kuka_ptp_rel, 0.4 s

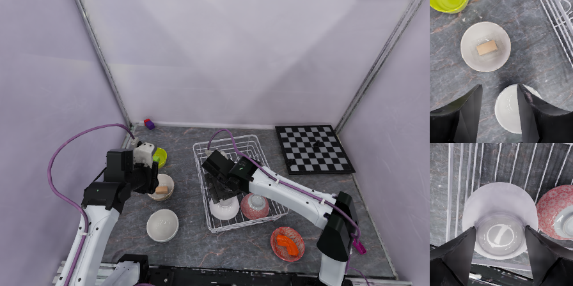R joints 57 109 101 -59 14 28, 252 37 167, 41 19 -89, 43 -90 0, 58. L joints 0 54 60 -49 9 8, 258 285 234, 71 -16 -68, -21 -98 0, 39. Camera -120 47 885, 65 3 -76, 5 -100 0

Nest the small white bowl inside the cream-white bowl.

R: PTP_REL {A1 -9.81, A2 -13.11, A3 -19.58, A4 29.32, A5 -18.00, A6 18.01}
R: GRIP(42.8)
L: PTP_REL {A1 2.32, A2 0.69, A3 0.60, A4 2.72, A5 13.14, A6 -9.01}
L: GRIP(51.3)
